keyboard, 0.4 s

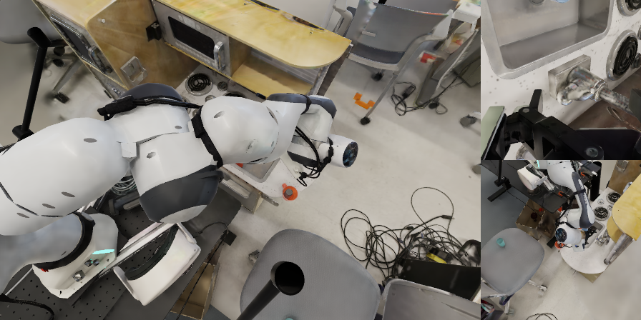R 147 784 424, -42 73 55, -59 -67 45, 88. Camera 888, 0 92 38, 100 0 0

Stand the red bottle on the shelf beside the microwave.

> a44 f17 s20 k10 e16 j20
